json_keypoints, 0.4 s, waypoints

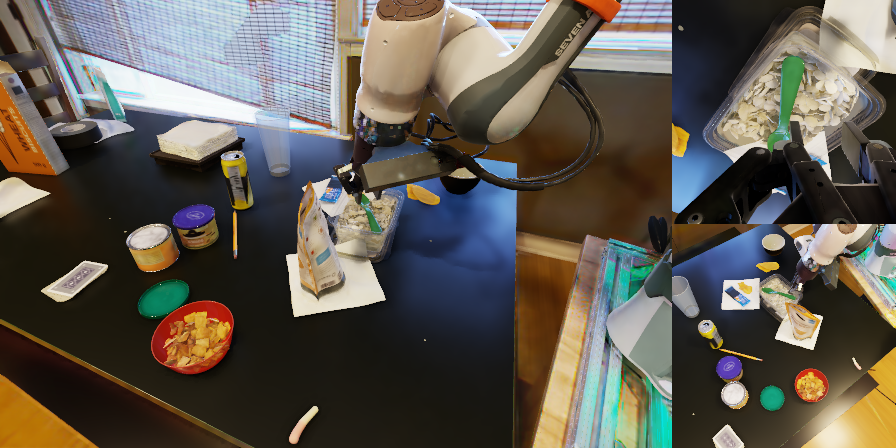R 491 23 140, 29 -26 -92, 60 80 -4, 35. Camera 213 501 479, 48 -65 -59, -82 -58 -3
{"arm": {"points": [456.3, 54.2, 251.1, 474.4, 1.4, 141.4, 506.9, 45.3, 139.3]}}

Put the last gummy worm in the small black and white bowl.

{"arm": {"points": [432.1, 129.8, 281.3, 454.1, 77.9, 171.8, 460.5, 131.9, 161.5]}}
